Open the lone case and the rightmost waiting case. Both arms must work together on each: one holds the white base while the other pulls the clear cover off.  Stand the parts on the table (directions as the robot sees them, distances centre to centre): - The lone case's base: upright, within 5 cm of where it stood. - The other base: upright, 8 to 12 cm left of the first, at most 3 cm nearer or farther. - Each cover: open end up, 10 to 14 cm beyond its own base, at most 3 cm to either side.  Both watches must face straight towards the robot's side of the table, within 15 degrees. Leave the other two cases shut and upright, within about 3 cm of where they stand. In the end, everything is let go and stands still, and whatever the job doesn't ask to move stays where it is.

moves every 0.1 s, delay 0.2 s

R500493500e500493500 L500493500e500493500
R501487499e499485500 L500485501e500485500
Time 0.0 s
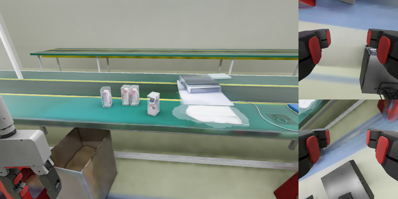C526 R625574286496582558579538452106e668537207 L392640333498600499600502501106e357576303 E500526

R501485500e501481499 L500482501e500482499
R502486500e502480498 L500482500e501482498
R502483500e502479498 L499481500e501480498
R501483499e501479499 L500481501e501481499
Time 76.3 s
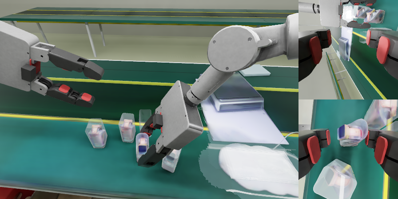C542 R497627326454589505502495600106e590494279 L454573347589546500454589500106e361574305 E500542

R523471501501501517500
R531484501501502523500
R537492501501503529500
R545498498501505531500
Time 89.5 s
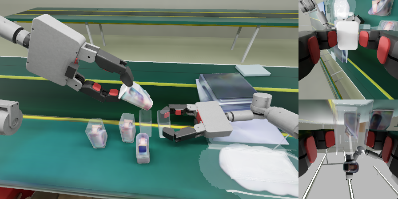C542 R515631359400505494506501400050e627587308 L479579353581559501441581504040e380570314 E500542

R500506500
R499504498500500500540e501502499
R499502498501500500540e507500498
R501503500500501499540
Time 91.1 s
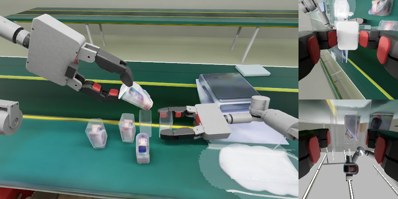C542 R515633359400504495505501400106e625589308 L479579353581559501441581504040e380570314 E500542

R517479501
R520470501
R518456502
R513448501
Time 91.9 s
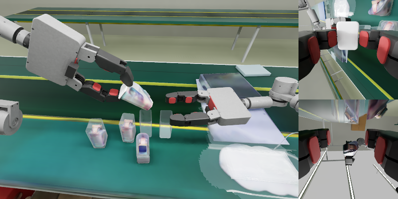C542 R523608358400505495505502400106e646573303 L479579353581559501441581504040e380570314 E500542

R479453495503503495500
R478462495502504495500
R483475495502503496500
R487485497501502498500
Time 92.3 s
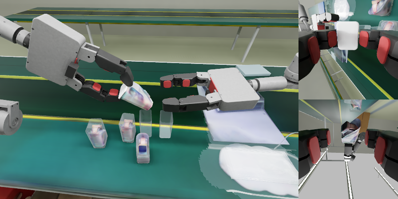C542 R514583355401511499501506400106e655555296 L479579353581559501441581504040e380570314 E500542

R493493499
R498499500
hold
hold
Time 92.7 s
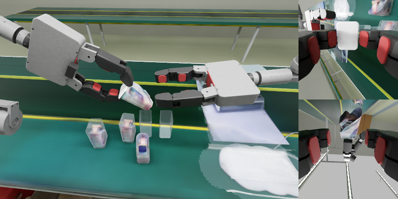C542 R510577354401514502499507400106e656548294 L479579353581559501441581504040e380570314 E500542

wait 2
R494502500499500499500
R487504499497500498500
R474508499495499497500
R462512499494498497500
R457511498496499498500
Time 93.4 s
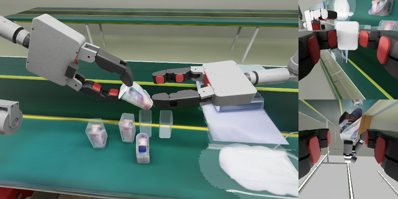C542 R506579354401516502499503400106e654547296 L479579353581559501441581504040e380570314 E500542

R457509499
R469507499500500500460
R481505499500500500460
R491502499500500500460 L500500500500500500487
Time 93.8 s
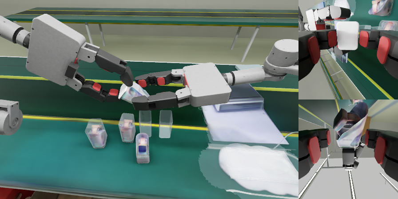C542 R489583354402518500500499400087e644546304 L478579353581559501441581504039e380570314 E500542

R497500500500500500460 L500500500500500500493
R500500500500499500460 L500500500500500500493
R500500500500499500463 L500500500500500500493
R500501499501500500464
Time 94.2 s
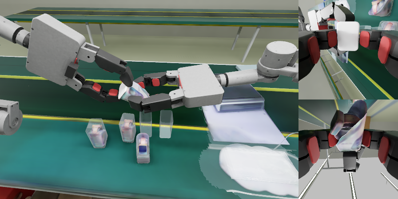C542 R486583354402518500499498400047e642547305 L479579353581558501442581505037e380570314 E500542

R500501499501500500464
R500500500500500500465
hold
hold
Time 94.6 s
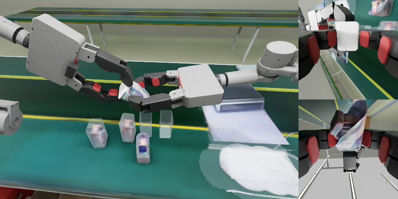C542 R486583354402518500499498400046e642547305 L479579353581558501442581505037e380570314 E500542

hold
L500500500500500500540
L500500500500500500540
L500500500500500500540
L500500500500500500534
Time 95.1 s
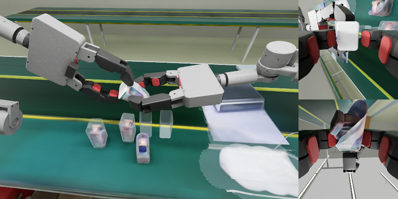C542 R486583354402518500500499400046e642547305 L479579353581558501442581505048e380570314 E500542

L500500500500500500523
L500500500
hold
hold
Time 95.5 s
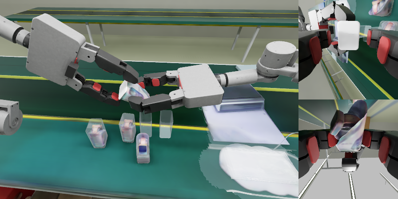C542 R486584354402518500500499400046e642547305 L479579353581558501442581505106e380570314 E500542

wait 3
L496499500
L492498500
R504499499499500500490 L484495500
R508499499498500499490 L476492500
R513498497489502498490 L470490500
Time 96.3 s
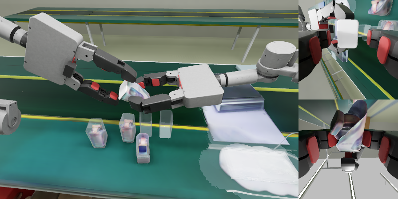C542 R486584354402518500500499400045e642546305 L476578353581558502442581504106e378569314 E500542

R517498494481503496490 L465488500
R519497492470506494490 L468489500
R520498488462509492490 L473490500
R519497486455513491490 L481493500
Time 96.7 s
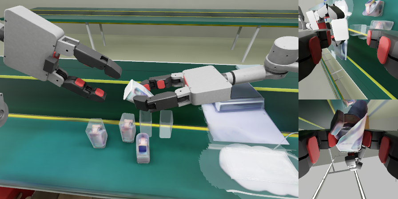C542 R491584352402521499497483401045e644543303 L465574353581558502442581504106e373565312 E500542

R517498484451515490490 L488496500
R517498483450517489490 L495498500
R517498484451518489490 L499498500
R515498483451521489490
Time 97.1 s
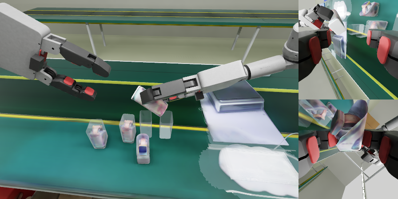C542 R494583342406535499472423443045e637522290 L450570350581558501442581505106e361560307 E500542

R516498483452522488490
R516500484454524488490
R516501483455526488490
R516508483455528488490
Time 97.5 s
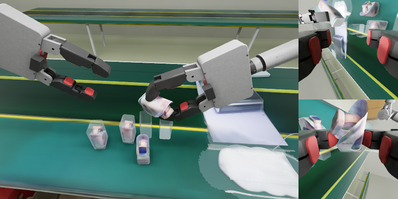C542 R500584334413549496452414519045e629506282 L450571350581558501442581505106e361560307 E500542

R516516483456529488490
R515525484459531488490
R515534484461531487490
R512541487468527490490
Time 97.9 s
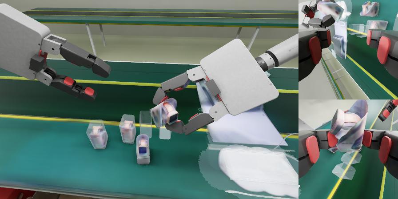C542 R507589327421561495463458583045e619494275 L450571350581558501442581505106e361560307 E500542

R510547489475523492490
R506548493484515494490
R504547496490509497490
R502548499495504499490
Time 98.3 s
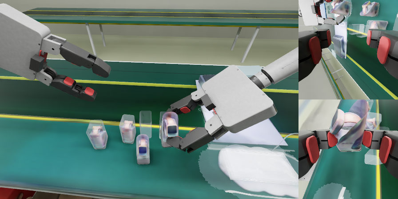C542 R512607322428569495495502600045e609491274 L450571350581558501442581505106e361560307 E500542

R501549500
R501545502
R500540503
R500531504
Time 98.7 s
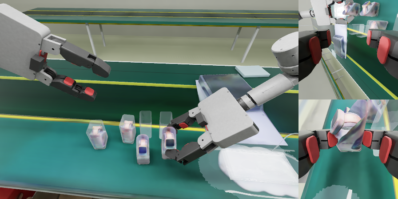C542 R513625322429570495501509600045e608497283 L450571350581558501442581505106e361560307 E500542

R500523504
R500513502
R500505501
hold
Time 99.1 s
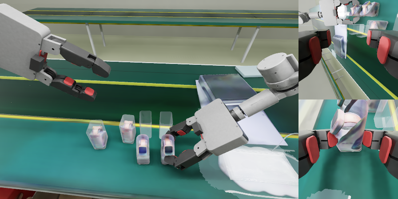C542 R513639323429570494501509600045e609505292 L450571350581558501442581505106e361560307 E500542

hold
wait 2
R500501499
R500502499
R500503499501501501490
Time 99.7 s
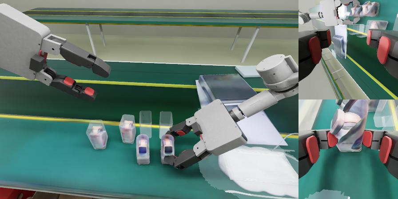C542 R513640323429570494501509600045e609506293 L450571350581558501442581505106e361560307 E500542

R499504498
R500502499500501500540
R500500500500500500540
R501499500500500500540
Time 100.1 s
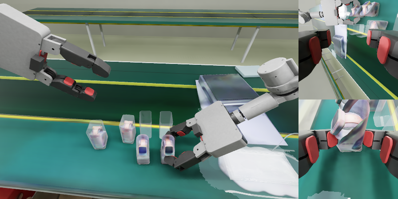C542 R513641323428569496502508600042e611507293 L450571350581558501442581505106e361560307 E500542

R503498500500500500530
R504496499500500500540
R505494500500500500511
R512486501
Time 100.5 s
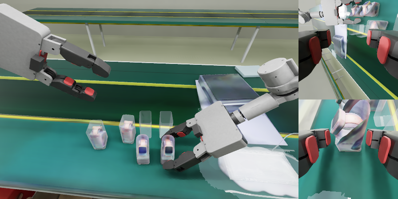C542 R513641323428569496502508600102e611506293 L450571350581558501442581505106e361560307 E500542

R517479501
R525468502
R531461502
R531461502
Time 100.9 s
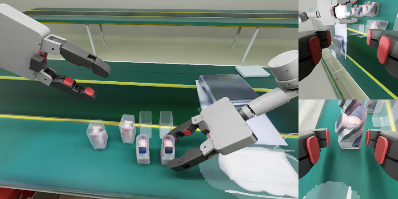C542 R519634322428569495502509600106e613502288 L450571350581558501442581505106e361560307 E500542

R530464502
R521474502
R513484501
R505493500
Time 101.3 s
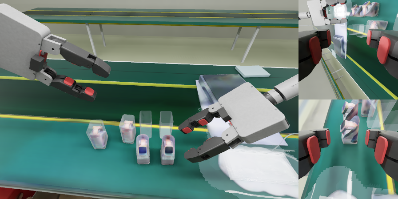C542 R531619323428570496502508600106e618496278 L450571350581558501442581505106e361560307 E500542

R502498499
hold
hold
hold
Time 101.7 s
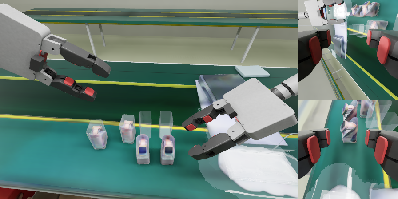C542 R533616324428570496502508600106e619495276 L450571350581558501442581505106e361560307 E500542

hold
hold
hold
hold
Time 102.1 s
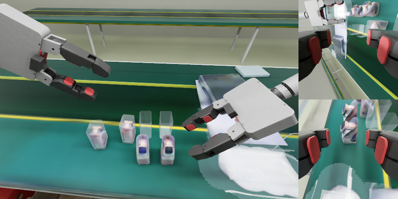C542 R533616324428569496502508600106e619495276 L450571350581558501442581505106e361560307 E500542

hold
hold
hold
hold
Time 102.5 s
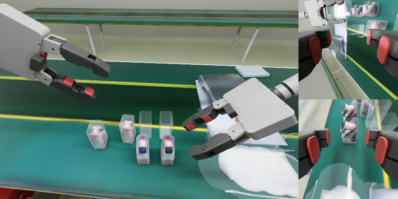C542 R533616324428569496502508600106e619495276 L450571350581558501442581505106e361560307 E500542

hold
hold
hold
hold
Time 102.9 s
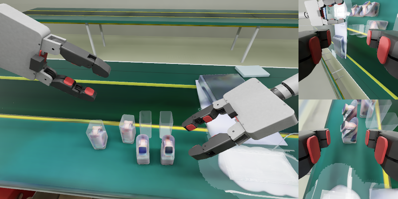C542 R533616324428569496502508600106e619495276 L450571350581558501442581505106e361560307 E500542

done
